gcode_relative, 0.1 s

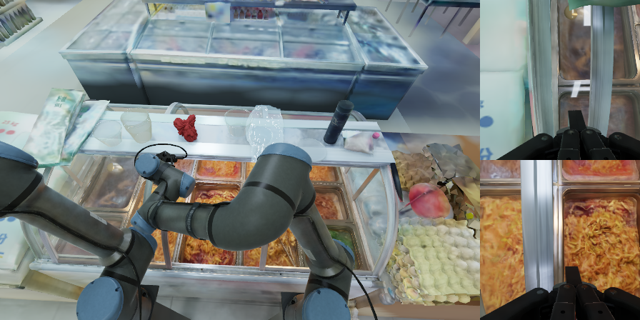R 467 241 526, 33 -1 -94, 0 -100 1, 0. L 375 870 562, 45 0 -89, 0 -100 0, 1. Camera -66 -61 1406, 62 1 -78, 4 -100 2

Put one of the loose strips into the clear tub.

T1 G91 G1 X-0.9 Y-10.7 Z0.0
T2 G91 G1 X0.0 Y0.0 Z0.0 A0.0 B0.0 C0.0 S0.1
